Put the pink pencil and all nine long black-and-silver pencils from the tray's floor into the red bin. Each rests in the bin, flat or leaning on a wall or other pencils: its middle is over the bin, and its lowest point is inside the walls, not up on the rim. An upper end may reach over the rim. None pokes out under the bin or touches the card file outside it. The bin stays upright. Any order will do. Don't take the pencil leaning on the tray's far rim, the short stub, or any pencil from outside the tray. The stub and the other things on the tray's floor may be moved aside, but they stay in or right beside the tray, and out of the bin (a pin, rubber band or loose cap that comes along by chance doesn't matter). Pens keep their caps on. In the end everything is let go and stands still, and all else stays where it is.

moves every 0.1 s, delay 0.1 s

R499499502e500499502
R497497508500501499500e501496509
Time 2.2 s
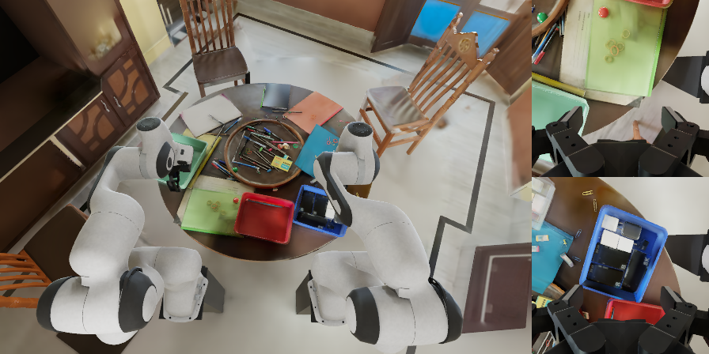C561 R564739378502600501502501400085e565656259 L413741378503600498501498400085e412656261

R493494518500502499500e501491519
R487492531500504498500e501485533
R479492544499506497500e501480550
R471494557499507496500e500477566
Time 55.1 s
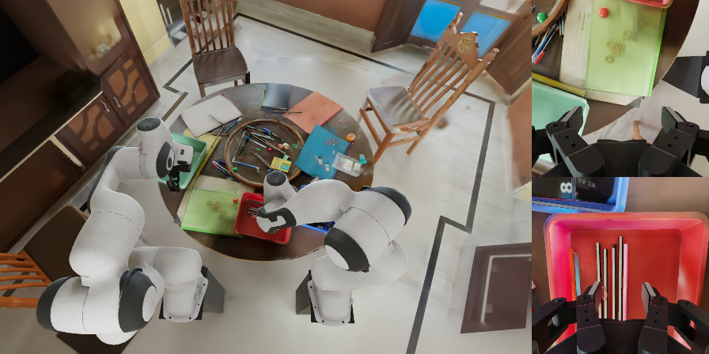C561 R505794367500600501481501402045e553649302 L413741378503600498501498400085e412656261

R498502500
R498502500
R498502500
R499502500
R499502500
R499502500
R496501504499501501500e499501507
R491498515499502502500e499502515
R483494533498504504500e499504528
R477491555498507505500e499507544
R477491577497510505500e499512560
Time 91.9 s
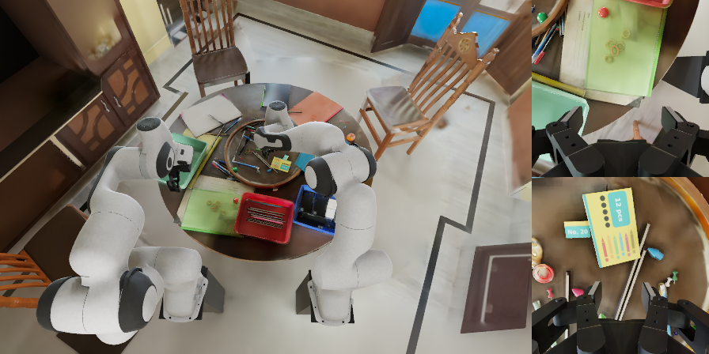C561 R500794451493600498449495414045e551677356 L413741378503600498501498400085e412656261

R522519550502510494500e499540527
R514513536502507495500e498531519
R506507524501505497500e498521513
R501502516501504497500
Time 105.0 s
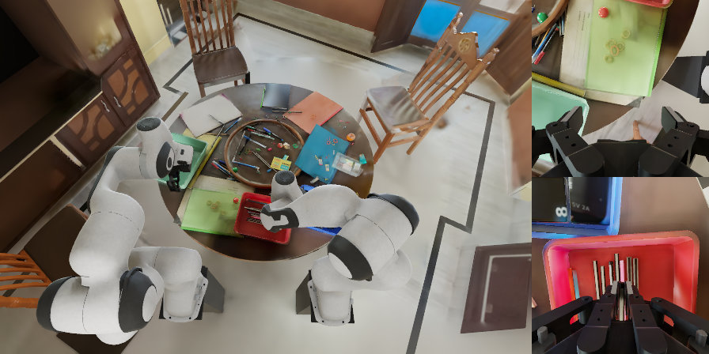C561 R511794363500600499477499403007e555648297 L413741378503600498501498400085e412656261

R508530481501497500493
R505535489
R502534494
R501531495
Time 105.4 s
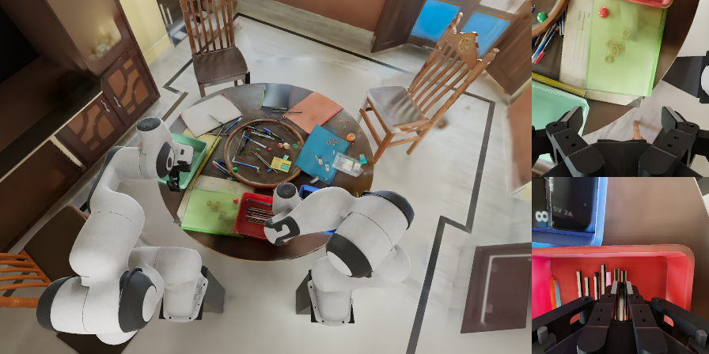C561 R513801358500600502480502402007e553649300 L413741378503600498501498400085e412656261

R500522496
R499514497
R498507498499499500514
R497503500500499500514
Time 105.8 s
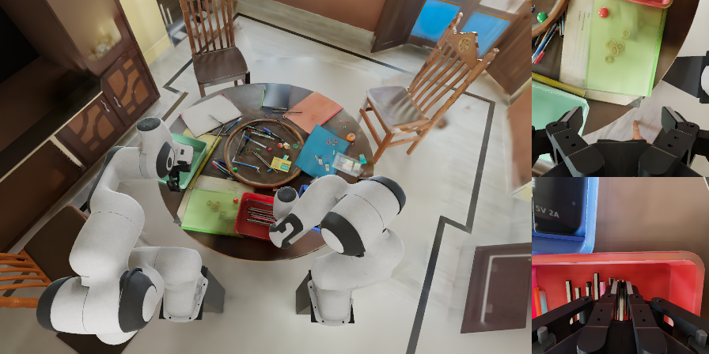C561 R514807357500600500480500402007e552650310 L413741378503600498501498400085e412656261

R498501500500499500514
R499501500500499500505
hold
hold
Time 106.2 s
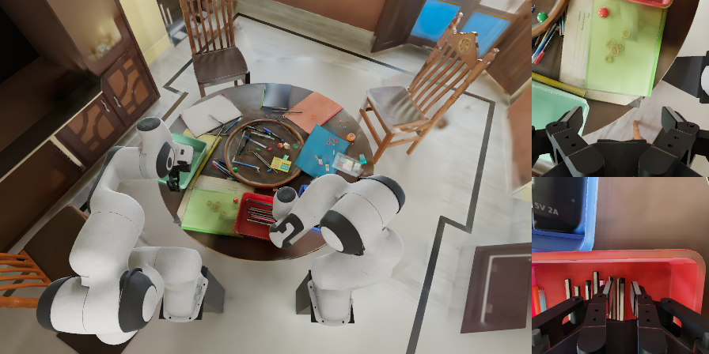C561 R514807357500600501481501402021e552650311 L413741378503600498501498400085e412656261

hold
hold
hold
hold
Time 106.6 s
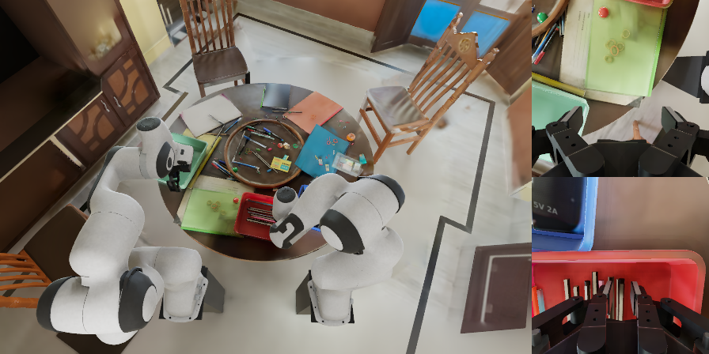C561 R514808357500600500481500402021e552650311 L413741378503600498501498400085e412656261

hold
R500493500
R500486500
R500476500500500500524
R502466500500499499524
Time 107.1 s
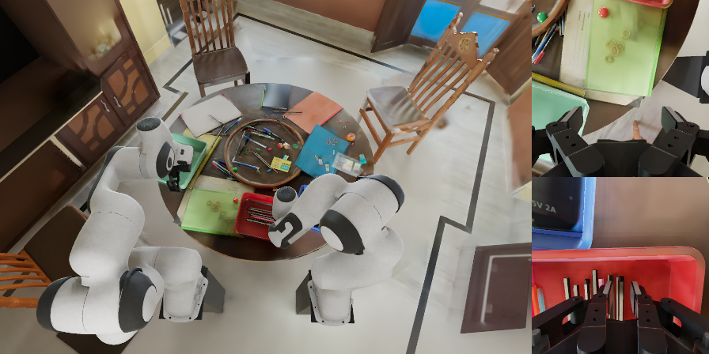C561 R513807357499600500479500402023e552650310 L413741378503600498501498400085e412656261

R503460499500498499521
R503457498501497499512
R504466497501497499500
R505476496
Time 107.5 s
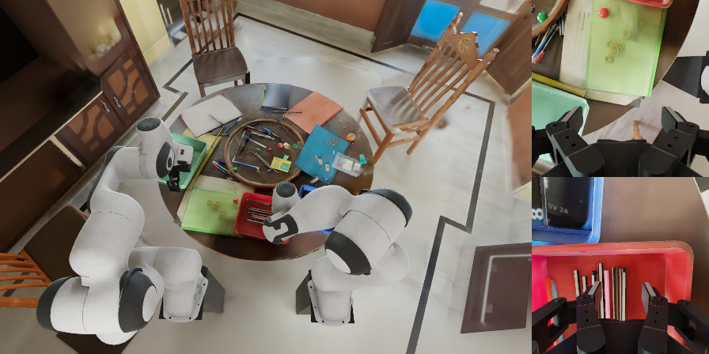C561 R512799358499600500479500402045e553649299 L413741378503600498501498400085e412656261

R505486494
R506492493
R506495492
R506496492
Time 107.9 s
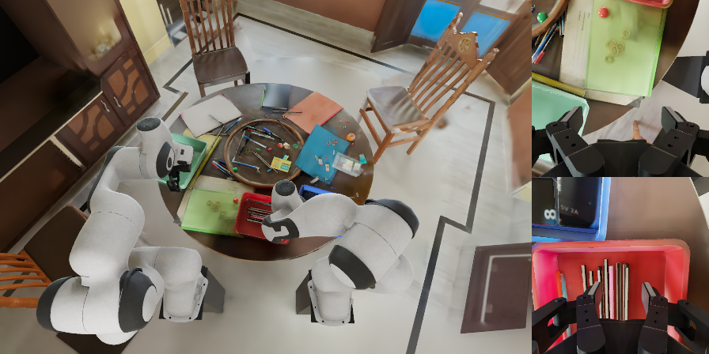C561 R512795359500600502480502402045e555648293 L413741378503600498501498400085e412656261

R505496494
R503496496
R502497498
R501498499
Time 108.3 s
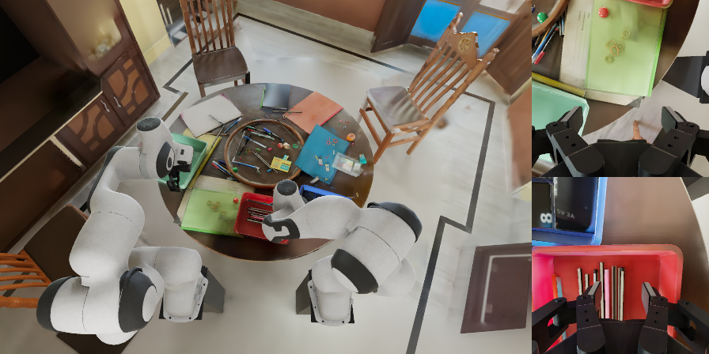C561 R513795357500600500481500402045e556648290 L413741378503600498501498400085e412656261

hold
hold
hold
hold
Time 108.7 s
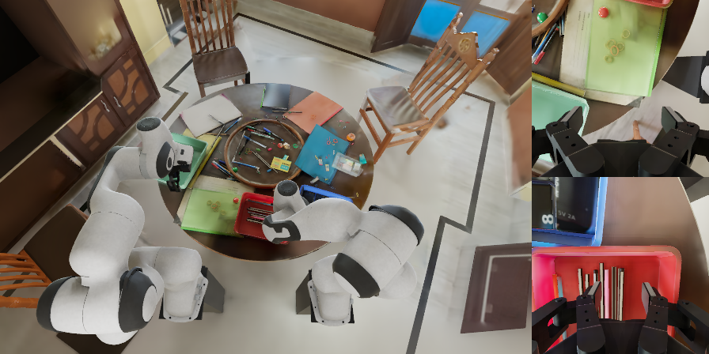C561 R514794357500600501481501402045e556648289 L413741378503600498501498400085e412656261

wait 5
R496501502e498500506
R488499508499502501500e497500513
R475495517498503503500e495500524
R461491530497506504500e492500538
R448489543495508505500e489502553
R441489556494511505500e486506567
R439492569494513504500e484510579
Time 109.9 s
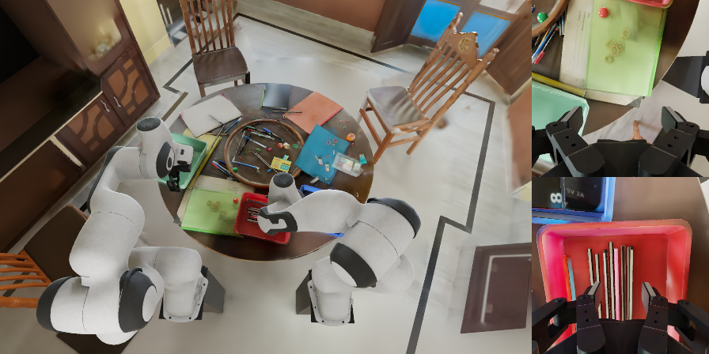C561 R505790365495600500477499403045e555649296 L413741378503600498501498400085e412656261

R442496581494516503500e482517587
R448502592494518502500e481524593
R456509600495519500500e481532595
R468515608496521499500e483540595
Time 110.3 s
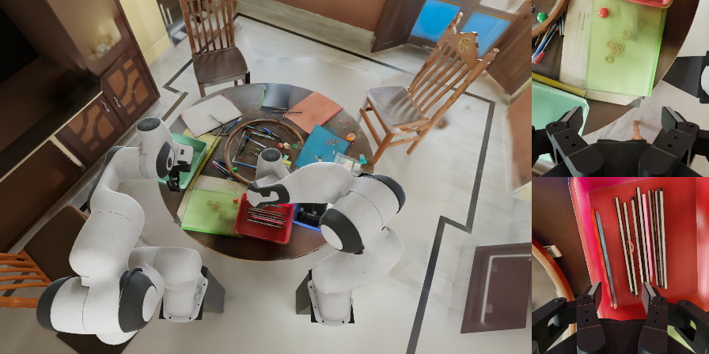C561 R490785386491600497464494407045e552652314 L413741378503600498501498400085e412656261

R479522611497522498500e484546591
R490527610498522496500e486551586
R500531605499522495500e487554578
R506533597500521493500e489555569
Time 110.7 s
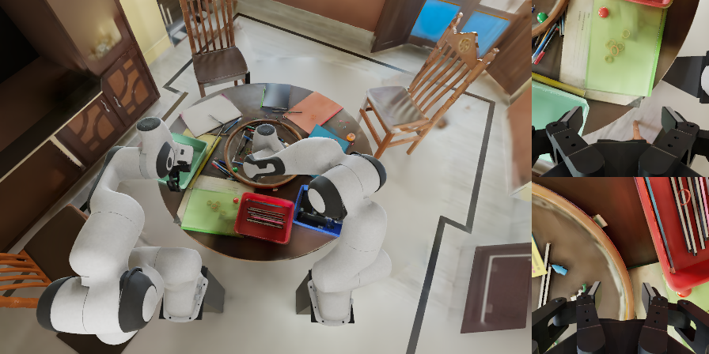C561 R487789416491600497446493416045e548661336 L413741378503600498501498400085e412656261

R510532587501519493500e491553559
R511529574502516493500e492548548
R509524560502513494500e494541537
R505517543502510495500e495531526
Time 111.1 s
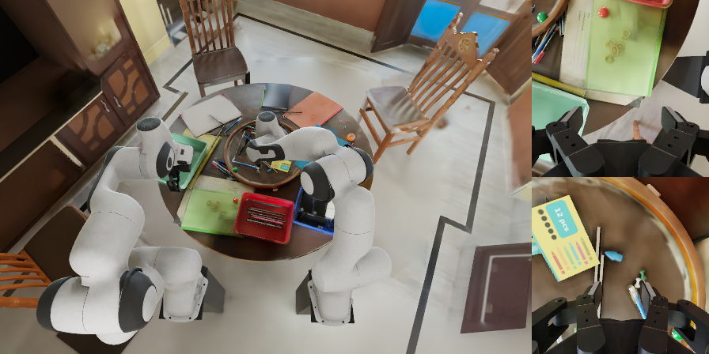C561 R492797438497600499433497426045e546673351 L413741378503600498501498400085e412656261

R500510527502507497500e496521517
R497504517501505498500
R496501510501503498500
R497500508501503498500
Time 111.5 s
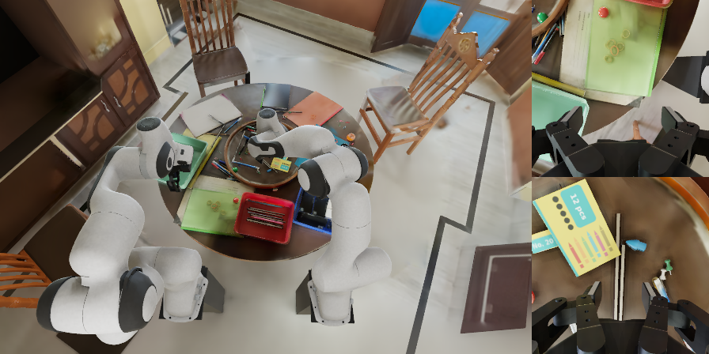C561 R494800445498600499429498430045e546679356 L413741378503600498501498400085e412656261

R497500507501503498500
R497501507501502498500
R496502506
R495502504
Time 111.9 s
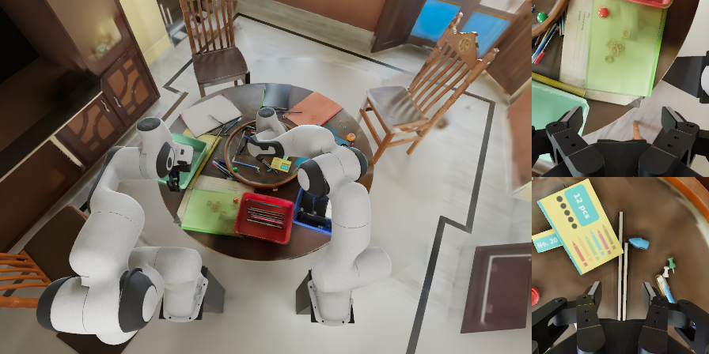C561 R494800446500600500428500431045e545679356 L413741378503600498501498400085e412656261

R496502502
R498501500
hold
hold
